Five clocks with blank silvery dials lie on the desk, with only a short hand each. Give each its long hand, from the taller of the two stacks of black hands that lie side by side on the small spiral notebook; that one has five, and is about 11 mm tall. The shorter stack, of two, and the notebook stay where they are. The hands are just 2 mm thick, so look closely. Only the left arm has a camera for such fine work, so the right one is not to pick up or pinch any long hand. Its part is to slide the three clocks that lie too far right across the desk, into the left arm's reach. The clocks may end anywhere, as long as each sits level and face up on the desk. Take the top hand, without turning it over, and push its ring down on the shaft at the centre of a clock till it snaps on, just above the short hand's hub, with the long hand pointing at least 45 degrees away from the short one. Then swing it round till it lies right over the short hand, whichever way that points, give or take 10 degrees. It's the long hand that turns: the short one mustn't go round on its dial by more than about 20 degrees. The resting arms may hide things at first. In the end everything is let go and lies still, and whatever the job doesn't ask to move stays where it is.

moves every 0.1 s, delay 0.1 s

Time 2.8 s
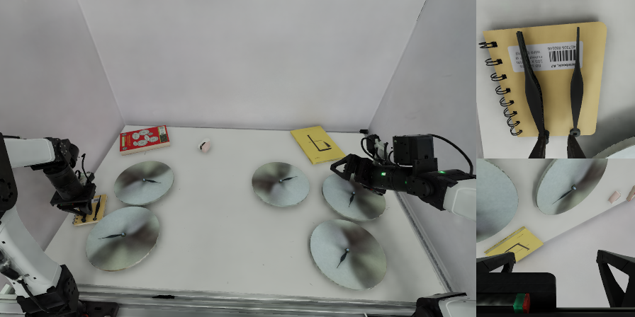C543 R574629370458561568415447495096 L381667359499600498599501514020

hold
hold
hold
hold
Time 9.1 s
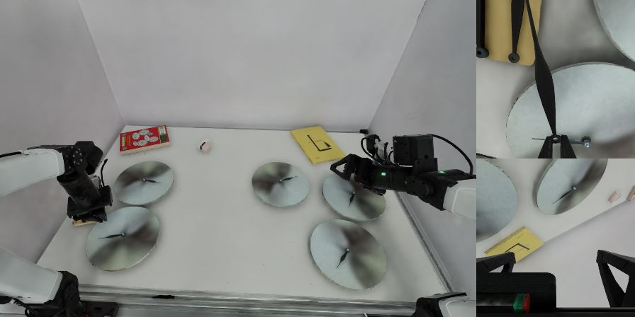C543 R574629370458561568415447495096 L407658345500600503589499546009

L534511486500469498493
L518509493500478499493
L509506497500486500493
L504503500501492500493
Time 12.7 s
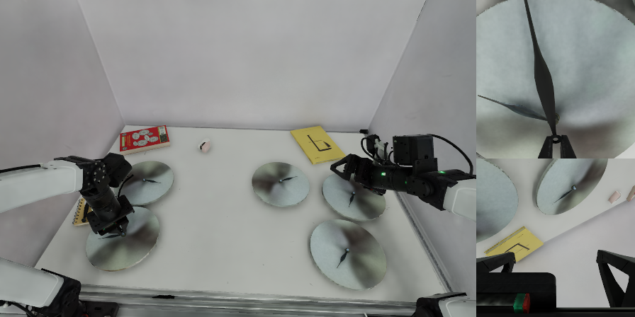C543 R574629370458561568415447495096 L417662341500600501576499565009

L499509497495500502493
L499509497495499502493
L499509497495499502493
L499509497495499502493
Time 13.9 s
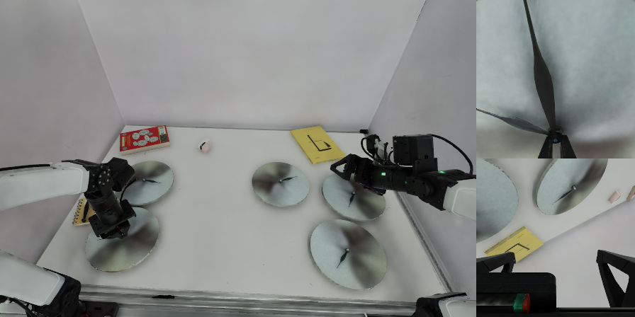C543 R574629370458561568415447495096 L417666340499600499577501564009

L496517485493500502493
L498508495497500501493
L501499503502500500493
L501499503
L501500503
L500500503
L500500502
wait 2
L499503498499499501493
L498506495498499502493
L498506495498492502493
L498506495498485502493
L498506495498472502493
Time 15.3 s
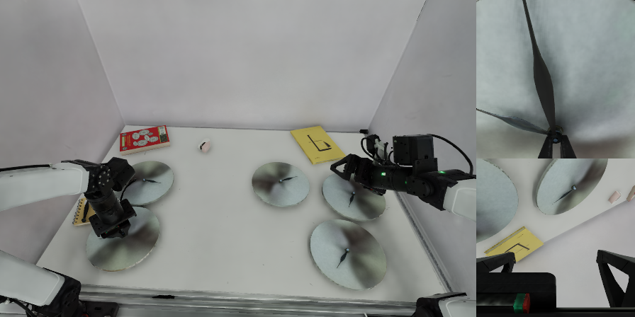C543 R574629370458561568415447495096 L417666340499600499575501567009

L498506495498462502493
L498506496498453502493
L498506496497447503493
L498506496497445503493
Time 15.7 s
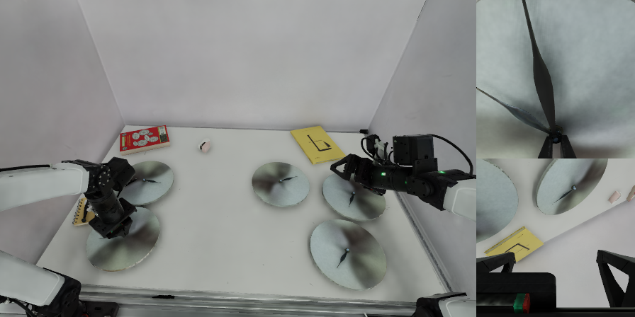C543 R574629370458561568415447495096 L417666341499600500547501588009

L497506495497445503493
L497506495496452503493
L497506495496459503493
L497506495496472502493
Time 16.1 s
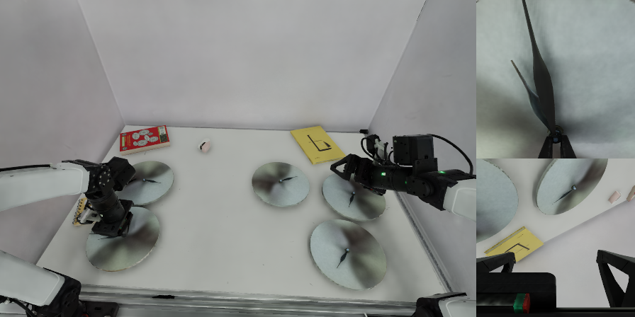C543 R574629370458561568415447495096 L418666341499600500505500600009

L497506495496482502493
L498503498497489502493
L499500500498493501493
L499500500498495501493
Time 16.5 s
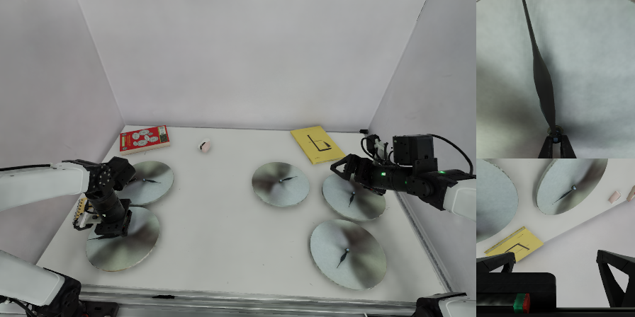C543 R574629370458561568415447495096 L418666342499600500492500600009

L499500501498496501493
L499500501499496501493
L499500501499497501493
L499499501499497501531
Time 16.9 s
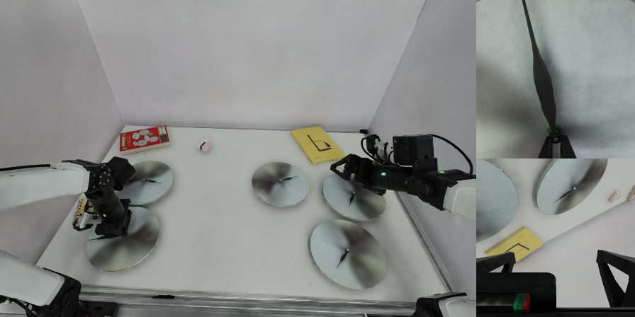C543 R574629370458561568415447495096 L418666342499600500491500600009

L499498500498497501531
L499494501498497501526
L499491501
L499484499
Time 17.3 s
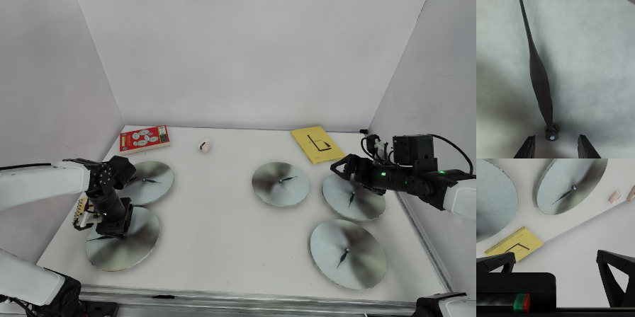C543 R574629370458561568415447495096 L418665343499600501490499599038

L498480496
L497472495498501501500
L496466495498503501500
L486472497499518501482
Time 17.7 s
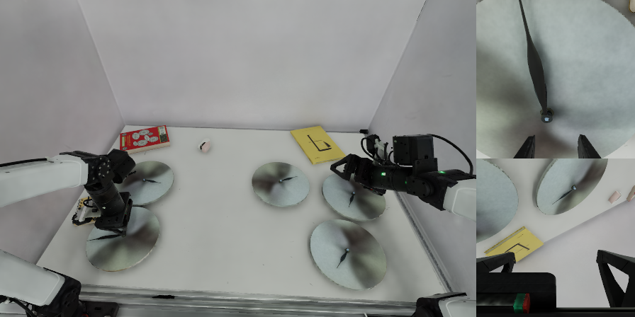C543 R574629370458561568415447495096 L418658344499600501489499599038

L477481500498532501482
L464494501497550502487
L459500505497562501500
L455504511498573501500
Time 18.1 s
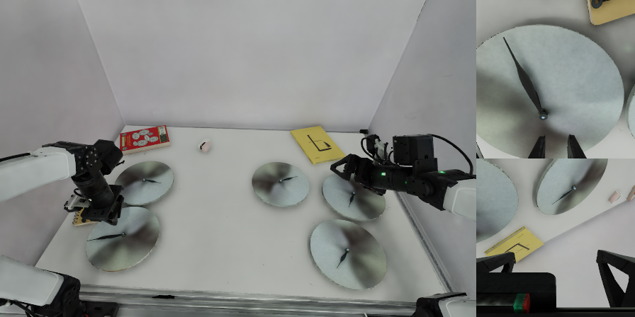C543 R574629370458561568415447495096 L410654346499600501520499598020

L453506515497578500500
L447508520498580499500
L440509524499580498500
L440511525499572498500
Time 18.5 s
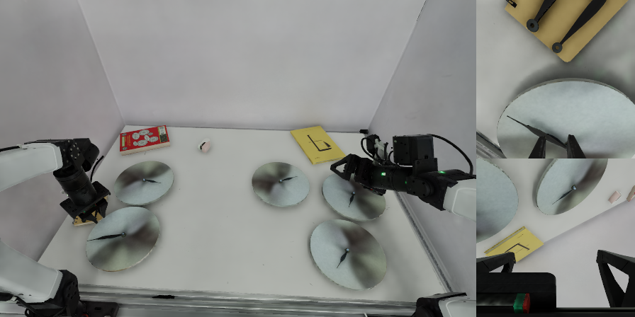C543 R574629370458561568415447495096 L396657348499600497570503571020

L443514526501564498500
L455517522501552498500
L468519517502540499500
L484519512503527500500
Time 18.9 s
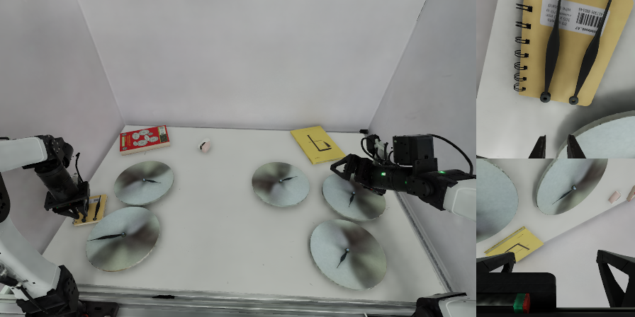C543 R574629370458561568415447495096 L381662353501600494595501532020

L490519510504517500500
L493514507503510500500
L496512501501506500500
L497508498500503500500
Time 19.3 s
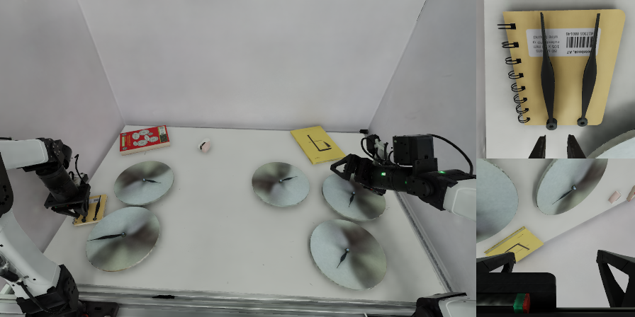C543 R574629370458561568415447495096 L379666356500600498598500519020

L498506496
L499506496
L499506495
L499505495
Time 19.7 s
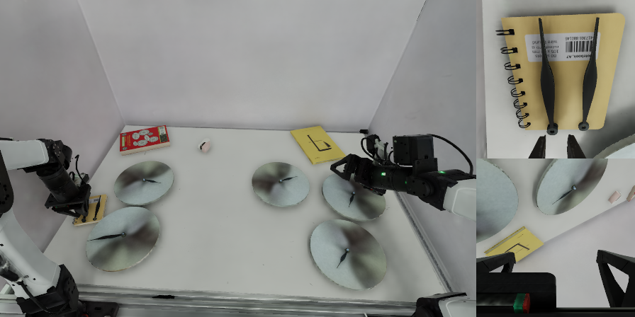C543 R574629370458561568415447495096 L379666356500600498598500518020

L499503497
hold
hold
hold
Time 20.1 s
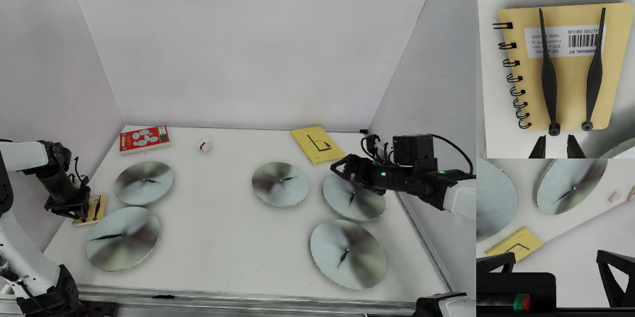C543 R574629370458561568415447495096 L379667356500600498598500517020

L500503499
L500508497
L499511497
L499508498
L499503501
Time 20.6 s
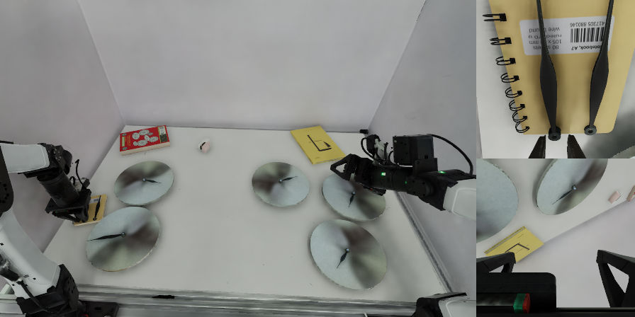C543 R574629370458561568415447495096 L379670354501600496598500518020

L499500503
L499499502
hold
hold
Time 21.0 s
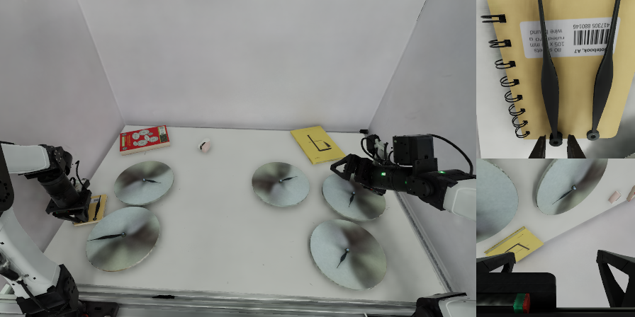C543 R574629370458561568415447495096 L378670355500600497598500518020

hold
hold
hold
hold
L500498500
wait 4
L500499500
L500500500
L500500500500500500481
L500500500500500500481
L500500500500500500491
L500500500500500500493
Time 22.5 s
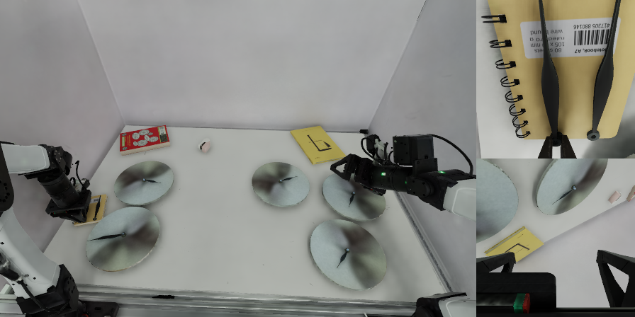C543 R574629370458561568415447495096 L378670355500600497598500518009

L500500500500500500493
L500500500500500500493
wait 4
R499503503499496498500 L500495500
R498507505498491496500 L500490500
R496513510497482493500 L500478501
R494514514497475490500 L500466503502501500493
R491516519498465486500 L508460513503508500493
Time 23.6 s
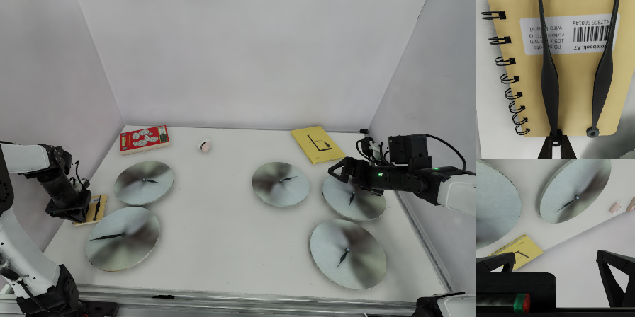C543 R573634372455566560413451489096 L378668354501600497598500518009

R488520519499457483500 L517461521503515500493
R487525519500450480500 L534474533501528500493
R488529516501446479500 L548487542500538500493
R488530513503444478500 L556498549498546500493
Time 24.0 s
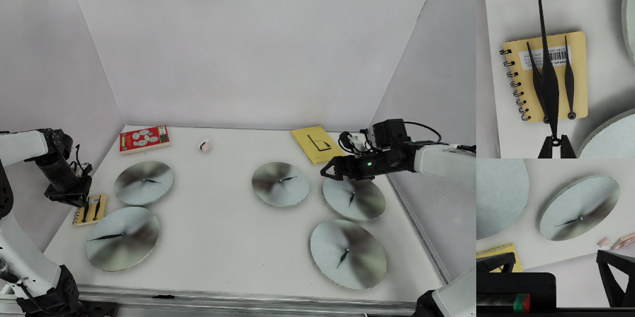C543 R570642382449576539417466456096 L385657364499600503600501498009

R489531511504443479500 L557505552498549500493
R490531509506442480500 L555504553499549500493
R490531508507442480500 L554502554500549500493
R490528504508446482500 L549500547500545500493
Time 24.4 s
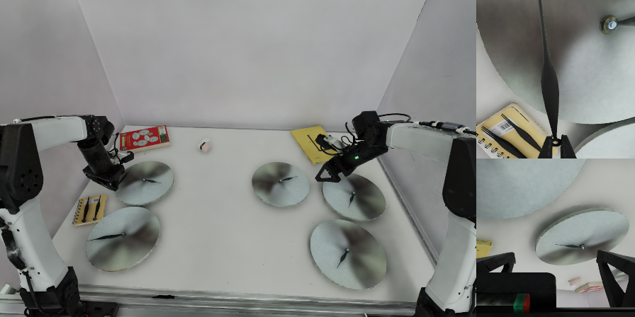C543 R568652391451585518444485419096 L402659382500600503588502452009

R491525501508451484500 L544501540500541501493
R495518498506460488500 L534502527499533501493
R497514497504468490500 L526502519498526501493
R499508495502479494500 L516501509498517500493
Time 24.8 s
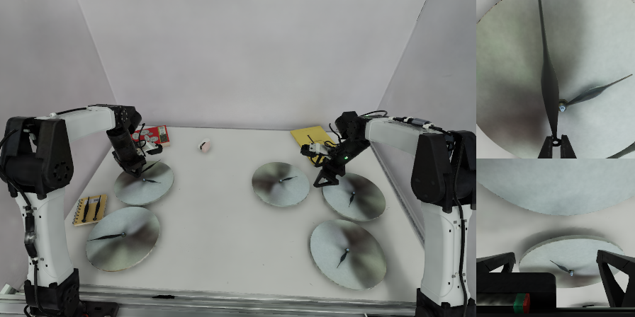C543 R566659395457590509478499402096 L413660394501600505566503425009

R499504492500486496500 L509501503498510500493
R498501491498492498500 L505500499498506500493
R498500492497494499500 L505500499498504500493
R497500493497496499500 L505500500498503500493
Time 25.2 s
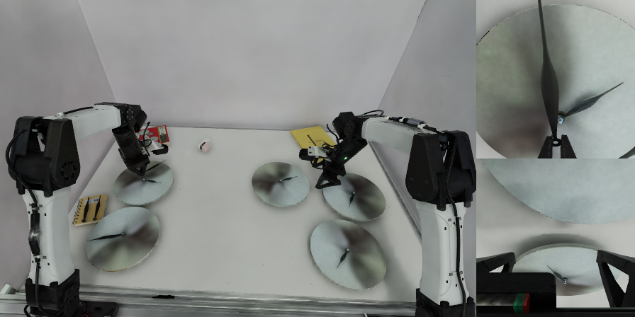C543 R566660395459591507487502401096 L414660395501600504560503420009

R497500493497497499500 L506500500
R497501493497498499500 L505501501
R498502495 L503501499
R499501498 L503501499
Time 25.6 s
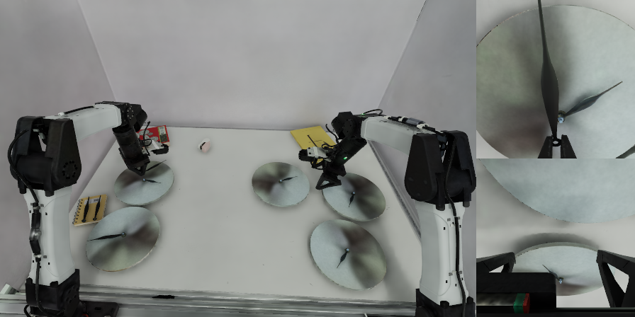C543 R566660393460591504490499401096 L414660395500600503559502419009

L502500500
L502500500
hold
hold
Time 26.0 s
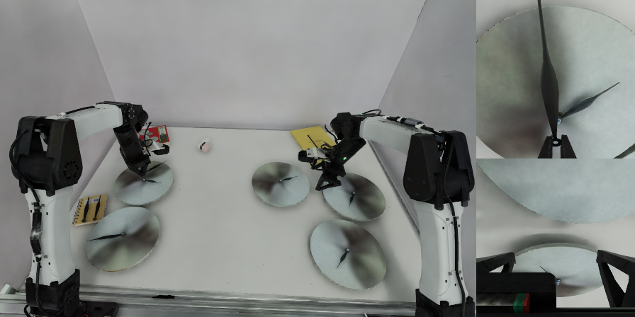C543 R566660393460592503490499400096 L415660395500600502559502419009

hold
L500502499500499500493
L498503498499498501493
L498505497
L498507496497498501493
L498509496497498501493
L498511496496498501493
L498510496497499501493
L498508497497499501493
L498507497498498501493
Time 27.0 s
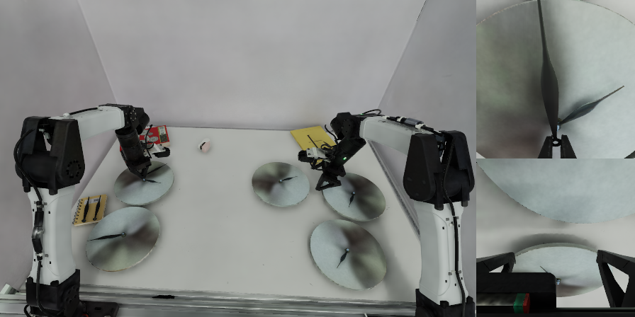C543 R566660393460592503490499400096 L415663394500600499559499419009

L498508497497498501493
L498508497497498501493
L498509497497499501493
L498508497498499501493
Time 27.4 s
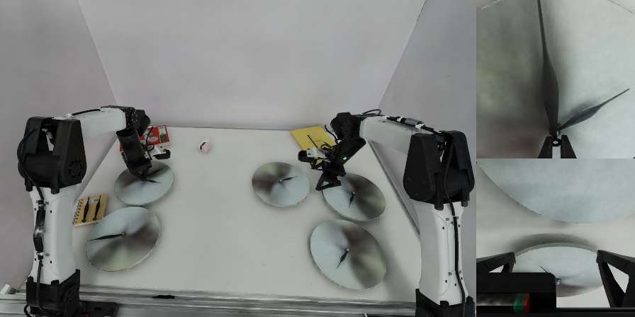C543 R566660393460592503490499400096 L415665394500600497559498419009

L498508497498498501493
L498512496
L499515495500498500493
L498523491497498500493
L498530485494499501493
L500500500500500500493
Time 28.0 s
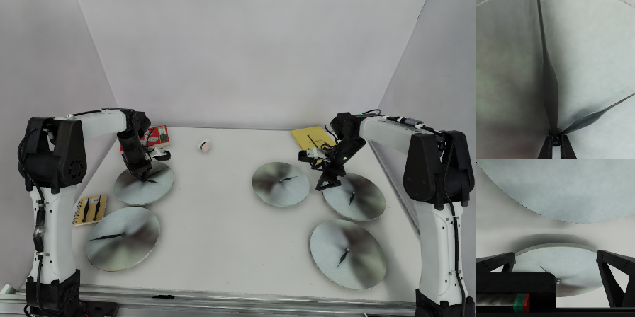C543 R566660393460592503490499400096 L415666394500600498559498419009

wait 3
L499508497499500499493
L499516494
L499516493498507499493
L499515492498515498493
L499515492497527498493
L499515492497537498493
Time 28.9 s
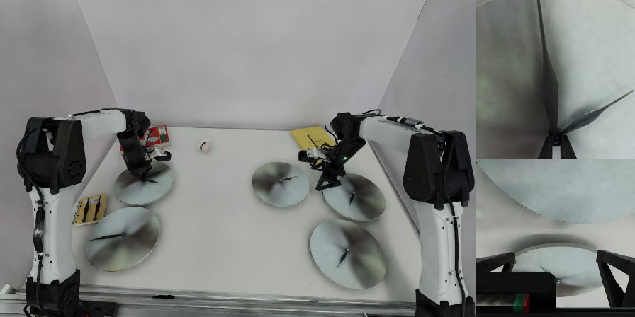C543 R566660393460592503490499400096 L415666394500600499550499414009

L500515491496546498493
L500515491496552498493
L500515491496553498493
L500515491495553498493
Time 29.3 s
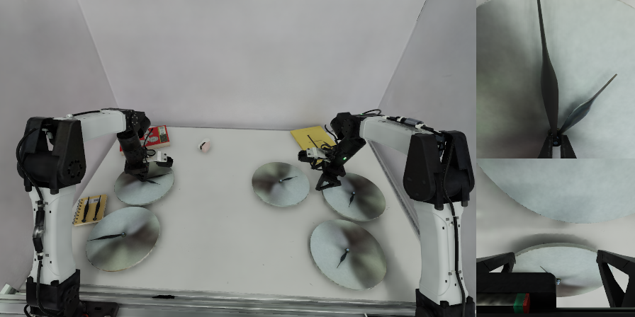C543 R566660393460592503490499400096 L415666394500600499510499400009

L500515490495546498493
L500515490495539498493
L500515490495527498493
L499515490495517499493
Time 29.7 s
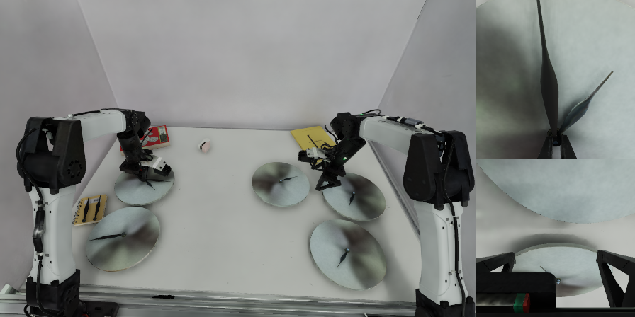C543 R566660393460592503490499400096 L415666395500600499471499404009

L500507494497509499493
L500500497499505499493
L500500497
hold
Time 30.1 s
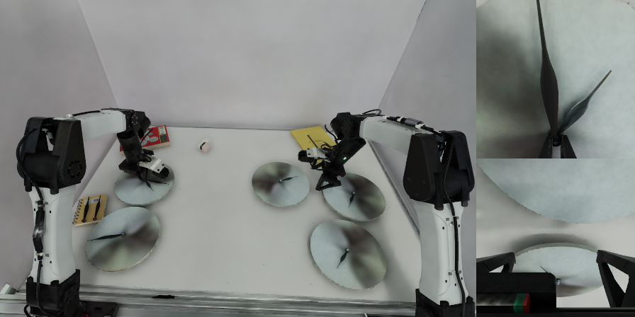C543 R566660393460592503490499400096 L415666395501600499464499407009

hold
L500501498
hold
hold
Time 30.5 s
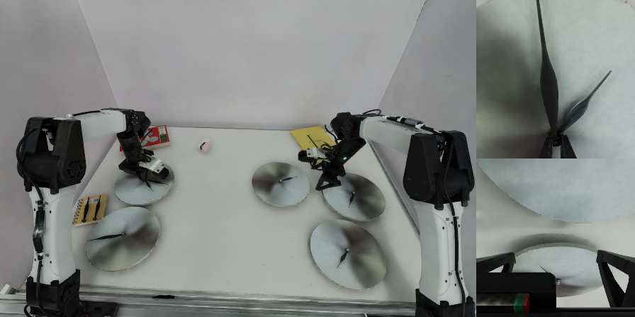C543 R566660393460592503490499400096 L415666395501600499463499407009

hold
hold
hold
hold
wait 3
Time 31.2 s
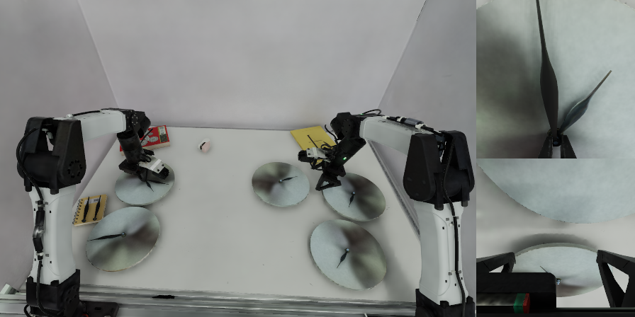C543 R566660393460592503490499400096 L415666395501600499463499407009

L499508495498499500493
L498515491495499500493
L499515491495506500493
L498515492495512500493
L498515492495518501493
L498515492495522501493
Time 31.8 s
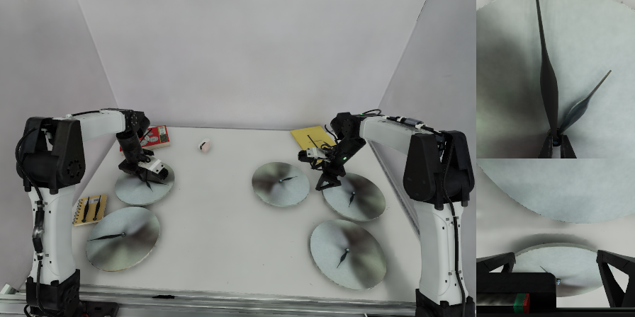C543 R566660393460592503490499400096 L415666395502600499457500410009

L498515492495518501493
L498515492495512501493
L498507496498507501493
L498500500500504501493
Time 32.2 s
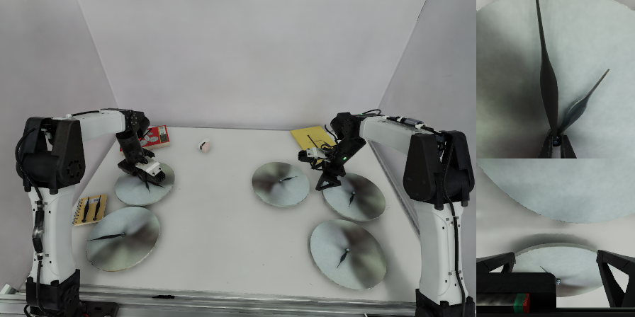C543 R566660393460592503490499400096 L415666395503600498446500416009

hold
hold
hold
hold
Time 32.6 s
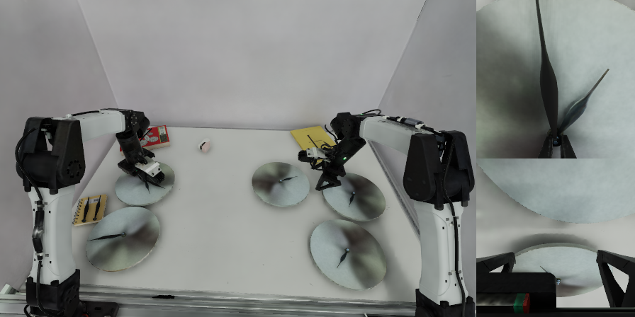C543 R566660393460592503490499400096 L415666395503600498444500417009

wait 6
L498499500
L498498500
L499498499500492501493
L499498500500485501493
L499498500500472501493
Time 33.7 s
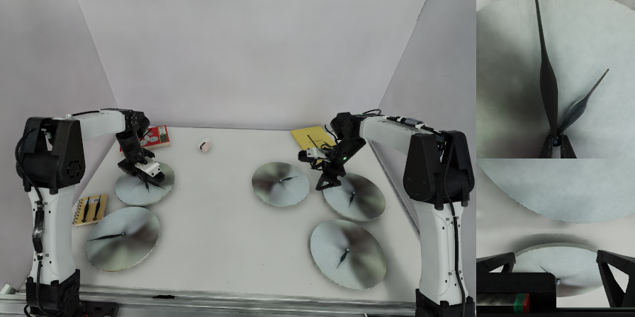C543 R566660393460592503490499400096 L415666395503600498445500416009

L499498500500461501493
L499498500500451501493
L499498500500444501493
L500498500500442501493
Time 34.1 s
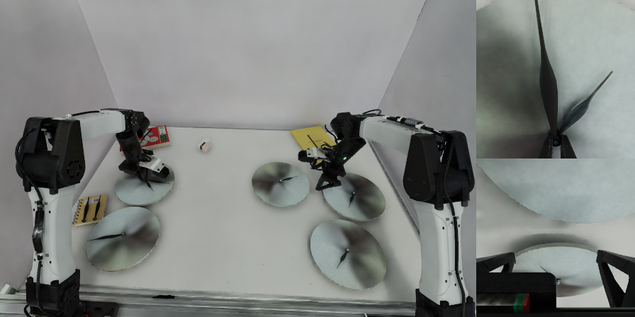C543 R566660393460592503490499400096 L415666394503600499479499402009

L500498500500443501493
L500498500500450501493
L501498500501457500493
L501499500501470500493
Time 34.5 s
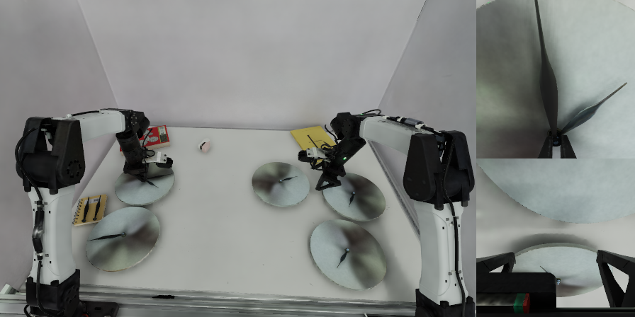C543 R566660393460592503490499400096 L415666394502600499524499403009

L501500500501481500493
L501500500501489500493
L501500500501493500493
L501500500501495500493
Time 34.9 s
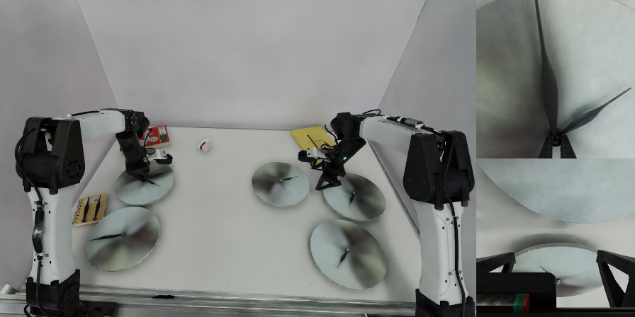C543 R566660393460592503490499400096 L415666394502600499536498407009

L501500499501495500493
L501500499501496500493
L501500499500497500493
hold
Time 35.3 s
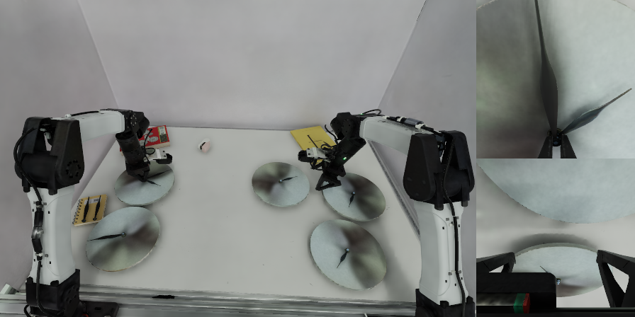C543 R566660393460592503490499400096 L415666394502600500539499408009

hold
hold
hold
L501500501500500500514
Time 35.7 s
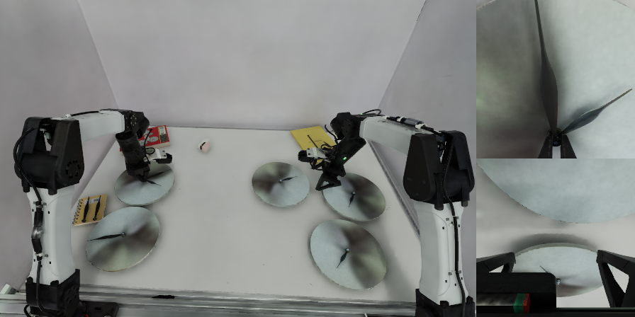C543 R566660393460592503490499400096 L415666394502600500541499409009

L501500501500501500512
L501497501501501500510
L501495501
L501494501
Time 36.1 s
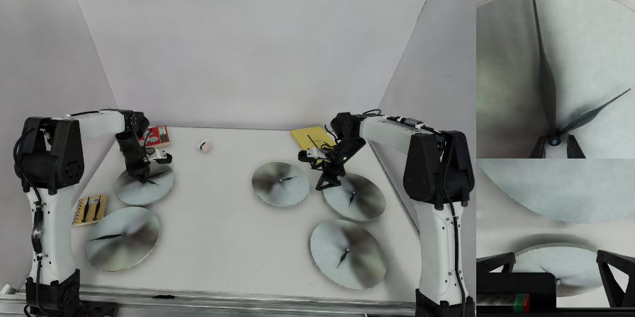C543 R566660393460592503490499400096 L415666394502600500541499409020

L501493501
L500494502500489502500
L500494501499476504500
L500495502499478504500
L500496504500484503500
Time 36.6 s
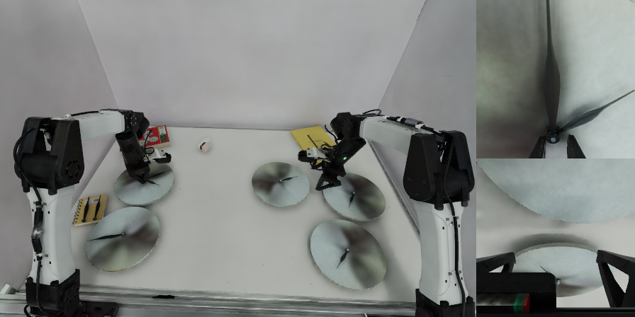C543 R566660393460592503490499400096 L414666393500600498554498416020

L502497505501493501500
L502498505501497501500
L503497505
L503498505
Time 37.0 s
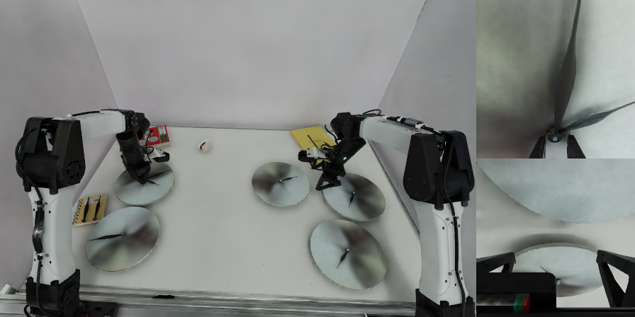C543 R566660393460592503490499400096 L414666392499600497559499419020

L503497505
L503497506
L502497506
L502497506
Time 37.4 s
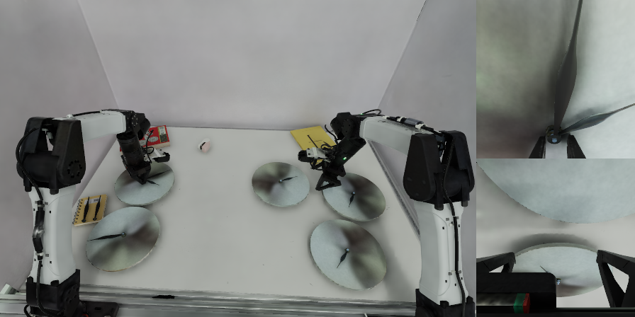C543 R566660393460592503490499400096 L414667393498600497560499420020

L502496505
L502496504
L501497502
hold
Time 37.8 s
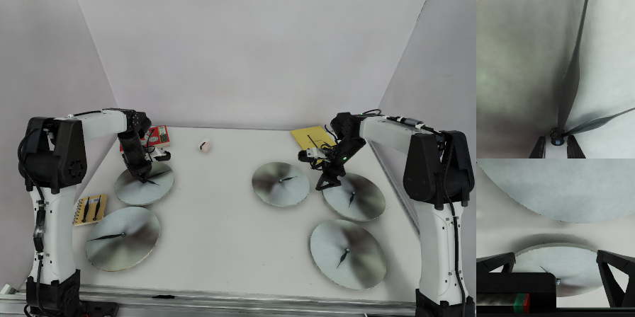C543 R566660393460592503490499400096 L415666394498600498559500419020

hold
hold
hold
hold
L500499501
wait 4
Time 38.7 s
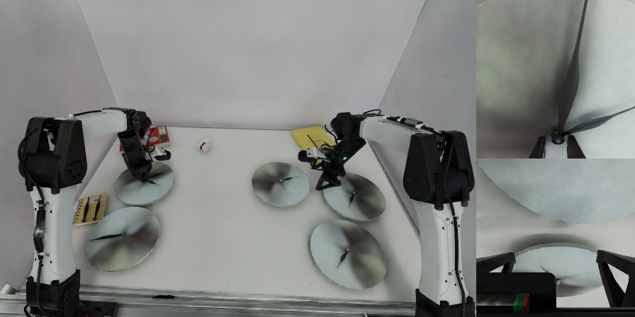C543 R566660393460592503490499400096 L415666394498600498559500419020

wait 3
L500501500500500500481
L500501500500500500481
L500501500500500500491
L500500500500500500493
